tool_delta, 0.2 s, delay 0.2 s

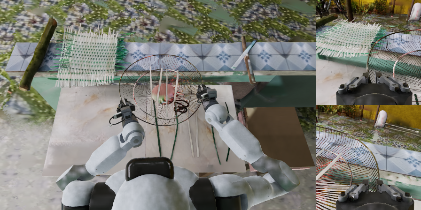R 253 1008 611, -6 50 86, 98 -13 14, 16. L -183 983 503, -28 49 83, 95 1 31, 14. Camera 1223, 1 90 43, 100 -1 0

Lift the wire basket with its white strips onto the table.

R480418447508501498484 L462427448503499498486
